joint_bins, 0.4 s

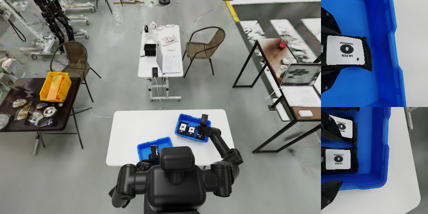R joints -29 -34 33 -76 -82 40 -53, 529 -319 125, 42 -22 -88, -32 -94 9, 75. L joints 7 22 -34 -100 49 30 46, 329 121 40, 53 3 -84, 6 -100 0, 64. Camera -133 47 1540, 55 1 -84, -3 -100 -2

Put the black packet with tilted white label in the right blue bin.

128 128 128 128 128 128 128 187 136 138 147 62 168 171 175 59
